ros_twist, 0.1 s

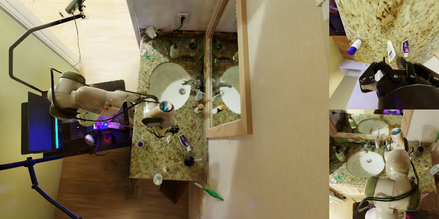R 483 -257 188, -1 -38 -93, 100 -2 -1, 58. Camera 452 -299 1311, 3 19 -98, 99 -16 0

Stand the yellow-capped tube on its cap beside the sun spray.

twist: {linear: {x: 0.001, y: -0.049, z: -0.125}, angular: {x: 0.00, y: 0.00, z: 0.00}}
gripper: {position: 0.058}
